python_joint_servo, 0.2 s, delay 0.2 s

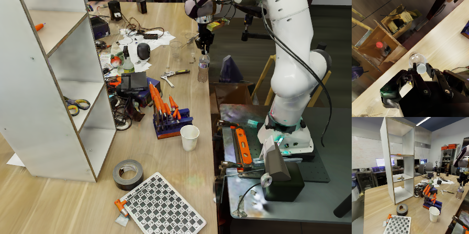R joints -44 33 -18 -99 10 122 -26, 305 -546 240, -11 12 -99, 65 76 1, 26. Camera 356 726 943, 7 -71 -70, -100 -9 0
arm.servo_j([-0.769, 0.571, -0.322, -1.732, 0.169, 2.126, -0.458])
arm.gripper.move(0.026)

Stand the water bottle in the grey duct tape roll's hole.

arm.servo_j([-0.734, 0.337, -0.360, -1.660, 0.063, 1.826, -0.408])
arm.gripper.move(0.000)
